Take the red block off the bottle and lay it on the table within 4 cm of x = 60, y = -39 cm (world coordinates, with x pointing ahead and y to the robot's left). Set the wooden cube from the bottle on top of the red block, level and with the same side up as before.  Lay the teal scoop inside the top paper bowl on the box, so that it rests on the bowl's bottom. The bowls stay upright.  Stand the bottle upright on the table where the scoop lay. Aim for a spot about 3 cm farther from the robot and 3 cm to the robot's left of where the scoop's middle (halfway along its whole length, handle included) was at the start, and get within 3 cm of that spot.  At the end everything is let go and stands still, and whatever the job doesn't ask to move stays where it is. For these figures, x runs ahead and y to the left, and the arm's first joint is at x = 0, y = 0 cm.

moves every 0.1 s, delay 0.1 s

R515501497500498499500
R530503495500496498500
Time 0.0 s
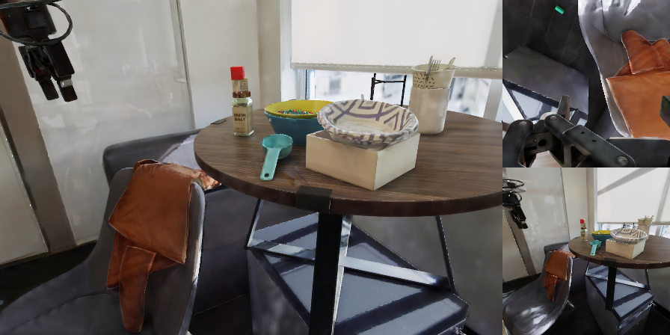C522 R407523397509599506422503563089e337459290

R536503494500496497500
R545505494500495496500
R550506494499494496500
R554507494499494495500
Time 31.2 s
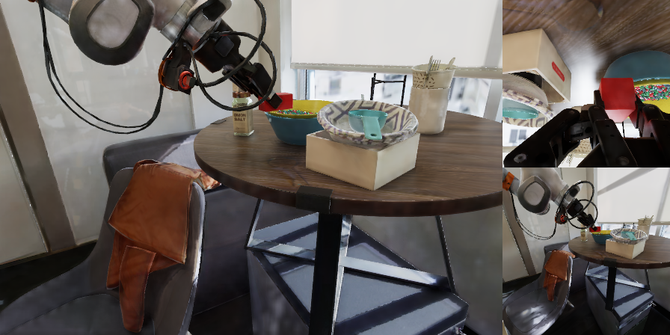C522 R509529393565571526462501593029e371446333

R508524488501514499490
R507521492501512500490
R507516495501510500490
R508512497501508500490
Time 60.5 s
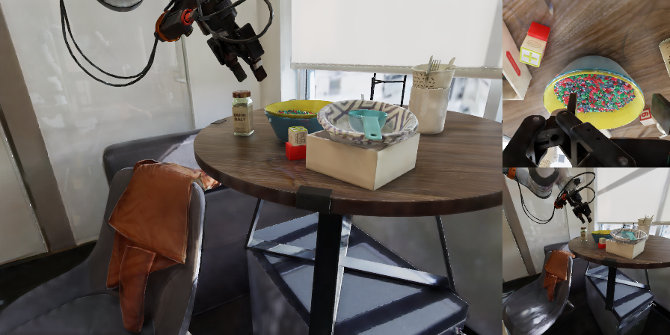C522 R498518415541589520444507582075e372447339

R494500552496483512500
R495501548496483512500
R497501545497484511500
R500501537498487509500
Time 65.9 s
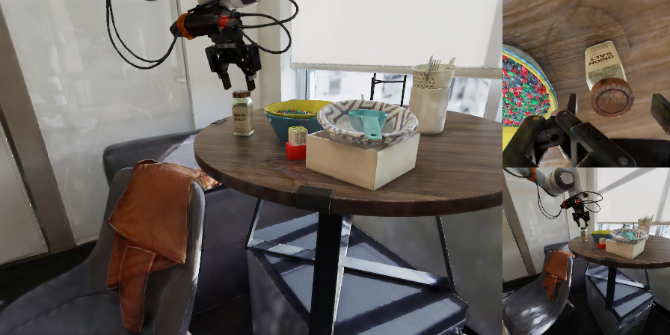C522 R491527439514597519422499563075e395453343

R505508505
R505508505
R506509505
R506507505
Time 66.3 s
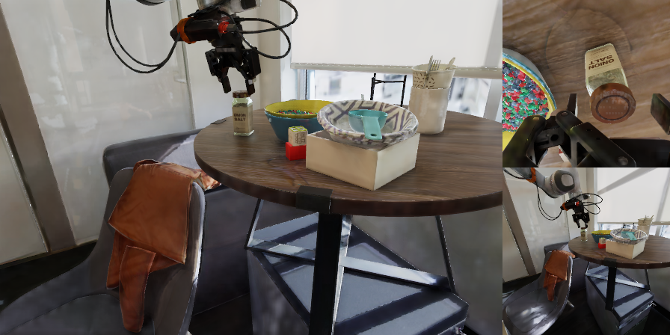C522 R490529439514597519422499563075e395453343

R506505505
R506503506
R506503506
R506503505
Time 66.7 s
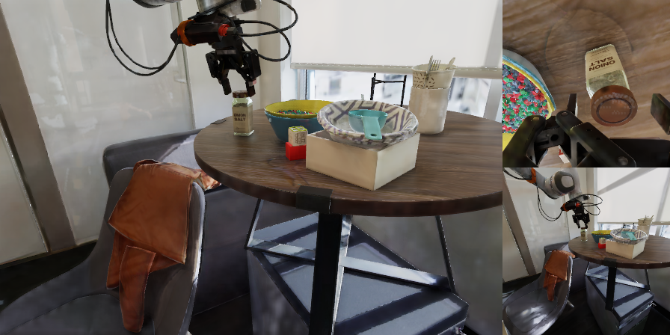C522 R491530439515597520422499563075e395453343

R504503504
R503502503500499499460
R502500503500499499460
R500499502500499499460
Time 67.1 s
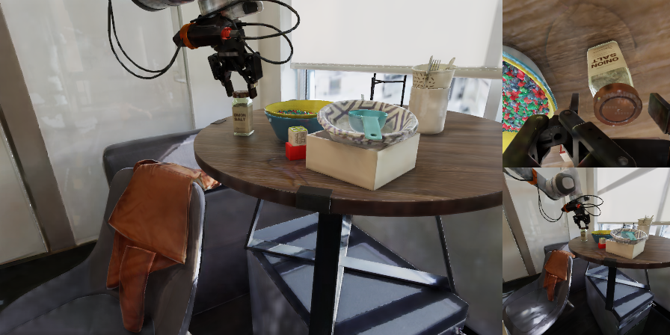C522 R492531440516597520422500563061e396454343

R500498502500500500460
R500498501500500500460
R500498500500500500460
R500498500500500500460
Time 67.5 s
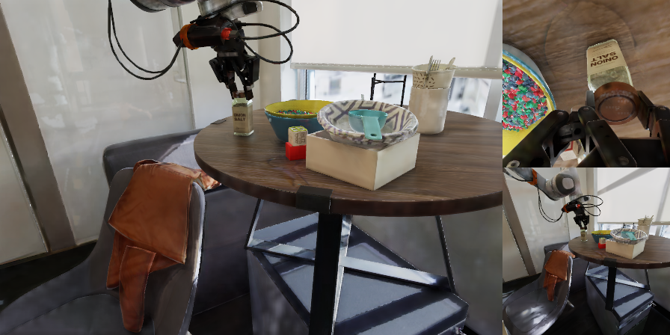C522 R492531440516597520422500562045e396454343

R500498500500500500460
hold
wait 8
R498482499
R496464499
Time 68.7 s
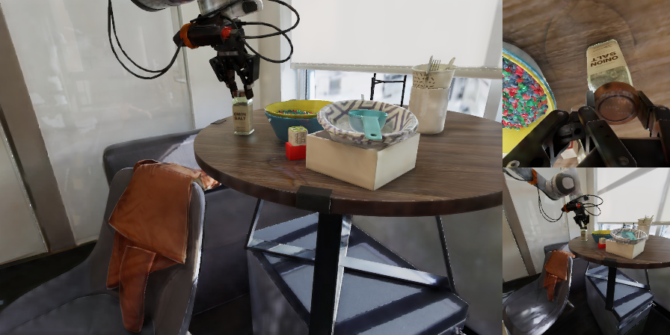C522 R492530441516597520422500562045e396454343

R497448490
R497438479
R500442461500501501490
R503449448500502502490
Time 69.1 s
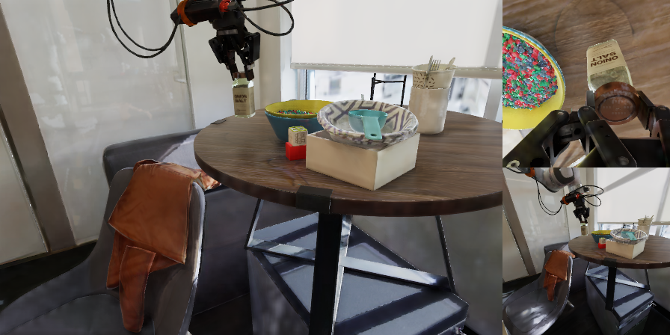C522 R493515437518596520423501564045e393452342

R505464443
R505476444500501502490
R505485448
R500493464
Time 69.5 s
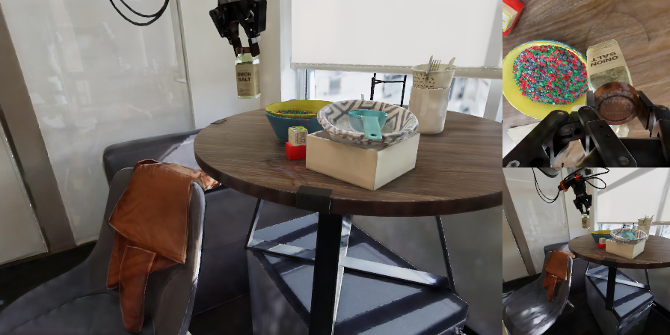C522 R497505423518596519425501566045e388450339

R499498464500500501490
R498502462
R500503455500501501490
R498502463
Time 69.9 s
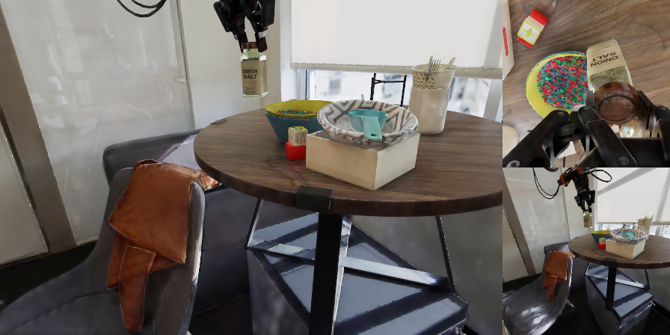C522 R501504411518597518426501568045e386449337

R498509463
R498517464501500501490
R499521465
R501530468502501500490
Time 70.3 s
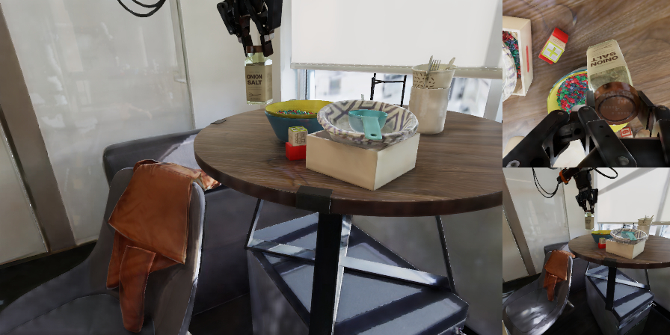C522 R503507401516597517428500569045e384448336

R502536473
R501537480502501498490
R499537485
R497532490
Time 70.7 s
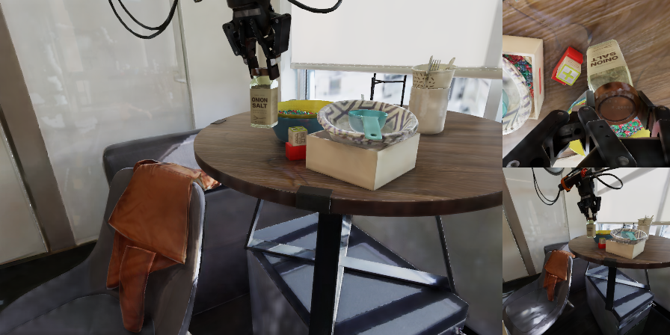C522 R505518394516597517429500570045e384448335

R497526493
R497521495
R498517496
R498514496
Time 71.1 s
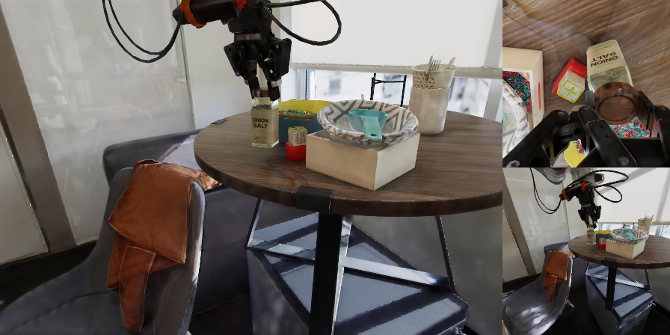C522 R504525393516597516429500571045e384448335

R499511497
R499510497
R500510498
R500509498
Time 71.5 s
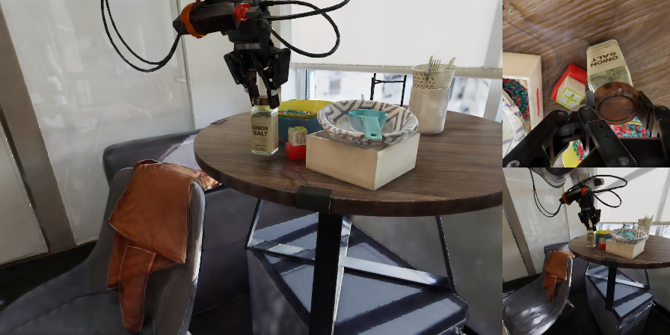C522 R504528393517597516429500571045e384448335

R500509498
R500509499
R500508499
R501506499
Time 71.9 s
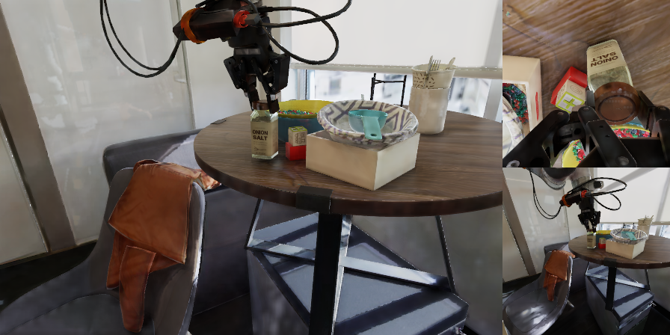C522 R504530393517597516429500571045e384448335

R501504499
R501503499
R501502500
R501502499
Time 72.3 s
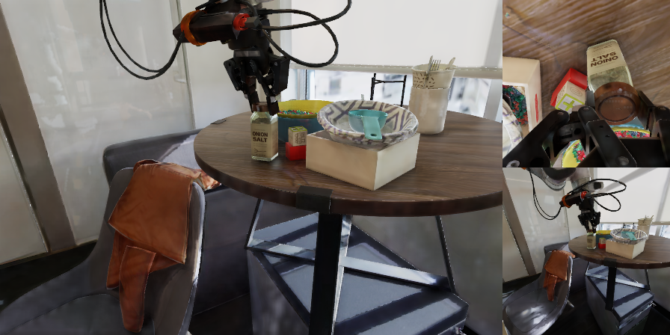C522 R504531393517597517429500570045e384448335

R500502499
hold
R498500500
R497500500
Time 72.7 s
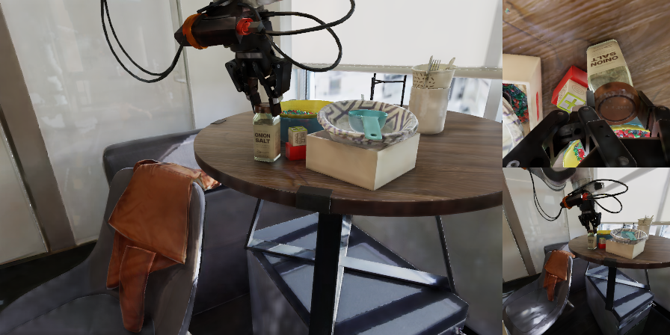C522 R505531392518597519429500570045e384448335

R496500500
R497500500
R497500500
hold
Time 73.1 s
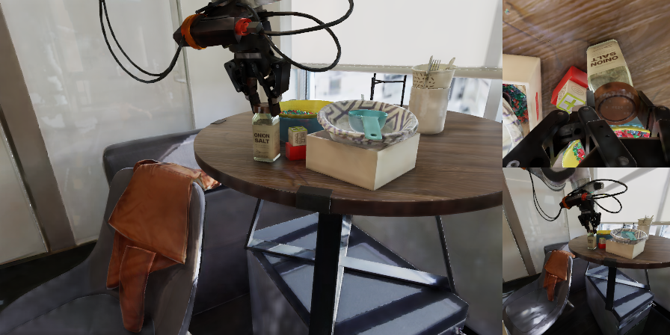C522 R504531392518597519428500570045e383448335

hold
hold
hold
hold
R500500500500501500528
